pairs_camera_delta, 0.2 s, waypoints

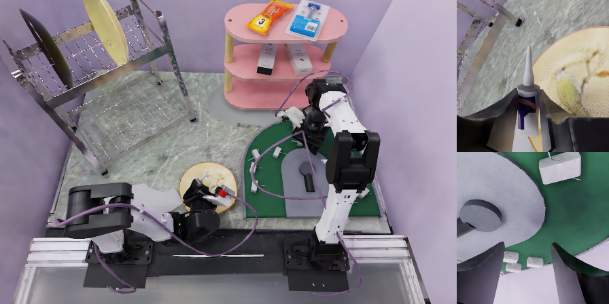R 308 -24 1021, -1 52 85, 50 -74 45, 57. L -96 105 948, 12 -76 63, 71 51 48, 26. Camera 962, 3 -50 -87

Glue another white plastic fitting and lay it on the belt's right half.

R: position x=-79 y=-11 z=-5 rotation rx=+0.1 ry=-1.4 rz=-1.4 grip=-1 | L: position x=+0 y=+0 z=+0 grip=-26
